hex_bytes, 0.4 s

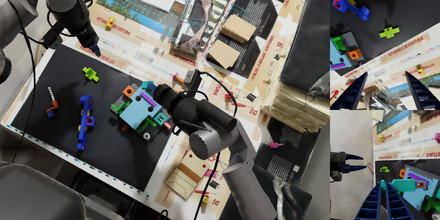R -43 747 239, -56 54 63, 52 82 -24, 10. L -241 783 395, 6 100 -6, -55 8 83, 78. Camera 971, 0 98 22, 100 0 0

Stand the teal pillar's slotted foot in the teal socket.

6F76BB7A699975D869FFF8008008008008008003F7
